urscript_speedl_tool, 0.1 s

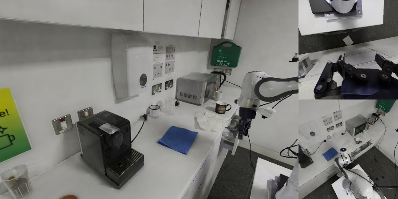R 493 463 636, -7 98 -21, -73 -19 -65, 88. Camera 590, 0 36 93, 100 0 0

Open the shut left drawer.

speedl(in_tool([-0.021, 0.100, 0.057, 0.27, -0.10, -0.15]), a=5)
rq_move(0)
